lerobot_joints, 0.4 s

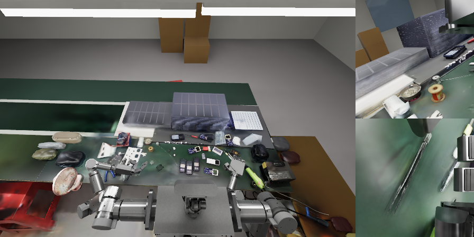R joints -133 100 -146 138 63 57 58, 352 -366 63, 21 2 -98, -53 84 -10, 27, tips -59 -72 132, -65 -107 130, -40 -121 127, -6 -90 64. L joints -81 -47 -129 91 -113 -125 -10, 362 426 119, 94 0 -35, 0 -100 1, 129, tips -62 47 147, -95 192 126, -74 219 119, -11 105 32. Camera -84 59 1220, 62 1 -78, 1 -100 -1
{"right_j1.pos": -133.0, "right_j2.pos": 100.0, "right_j3.pos": -145.9, "right_j4.pos": 137.6, "right_j5.pos": 63.1, "right_j6.pos": 57.0, "right_j7.pos": 57.7, "right_grip.pos": 22, "right_thumb_x.pos": -59.4, "right_thumb_y.pos": -72.1, "right_thumb_z.pos": 131.8, "right_index_x.pos": -65.0, "right_index_y.pos": -106.6, "right_index_z.pos": 129.9, "right_middle_x.pos": -39.7, "right_middle_y.pos": -120.7, "right_middle_z.pos": 126.7, "right_ring_x.pos": -5.5, "right_ring_y.pos": -89.8, "right_ring_z.pos": 63.8, "left_j1.pos": -80.9, "left_j2.pos": -47.1, "left_j3.pos": -129.2, "left_j4.pos": 90.6, "left_j5.pos": -113.1, "left_j6.pos": -124.9, "left_j7.pos": -10.2, "left_grip.pos": 100, "left_thumb_x.pos": -61.8, "left_thumb_y.pos": 47.0, "left_thumb_z.pos": 146.7, "left_index_x.pos": -94.7, "left_index_y.pos": 191.9, "left_index_z.pos": 126.1, "left_middle_x.pos": -73.6, "left_middle_y.pos": 218.6, "left_middle_z.pos": 119.1, "left_ring_x.pos": -11.0, "left_ring_y.pos": 104.8, "left_ring_z.pos": 32.3}

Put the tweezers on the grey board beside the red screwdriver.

{"right_j1.pos": -131.1, "right_j2.pos": 98.0, "right_j3.pos": -135.4, "right_j4.pos": 131.1, "right_j5.pos": 68.7, "right_j6.pos": 57.3, "right_j7.pos": 61.2, "right_grip.pos": 24, "right_thumb_x.pos": -59.3, "right_thumb_y.pos": -72.3, "right_thumb_z.pos": 131.5, "right_index_x.pos": -64.7, "right_index_y.pos": -106.1, "right_index_z.pos": 129.5, "right_middle_x.pos": -39.5, "right_middle_y.pos": -120.2, "right_middle_z.pos": 126.2, "right_ring_x.pos": -5.5, "right_ring_y.pos": -89.8, "right_ring_z.pos": 63.8, "left_j1.pos": -80.9, "left_j2.pos": -47.1, "left_j3.pos": -129.2, "left_j4.pos": 90.6, "left_j5.pos": -113.1, "left_j6.pos": -124.9, "left_j7.pos": -10.2, "left_grip.pos": 100, "left_thumb_x.pos": -61.7, "left_thumb_y.pos": 47.0, "left_thumb_z.pos": 146.6, "left_index_x.pos": -94.7, "left_index_y.pos": 191.9, "left_index_z.pos": 126.1, "left_middle_x.pos": -73.6, "left_middle_y.pos": 218.6, "left_middle_z.pos": 119.1, "left_ring_x.pos": -11.0, "left_ring_y.pos": 104.8, "left_ring_z.pos": 32.3}
